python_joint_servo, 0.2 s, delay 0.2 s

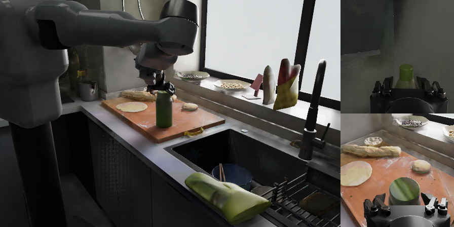R joints 30 12 -88 123 90 -13 23, 513 -197 177, 71 33 -62, 42 -91 -1, 80. L joints -6 -34 30 -43 -77 10 -24, 746 754 315, 77 60 -23, 61 -79 0, 56. Camera -490 -921 553, 77 53 -35, 56 -83 0
right.servo_j([0.527, 0.208, -1.544, 2.150, 1.576, -0.223, 0.407])
right.gripper.move(0.080)
left.servo_j([-0.099, -0.597, 0.527, -0.759, -1.344, 0.169, -0.410])
left.gripper.move(0.056)

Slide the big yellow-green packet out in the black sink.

right.servo_j([0.599, -0.044, -1.507, 2.273, 1.490, -0.401, 0.261])
left.servo_j([0.062, -0.367, 0.495, -1.264, -1.466, 0.178, -0.602])
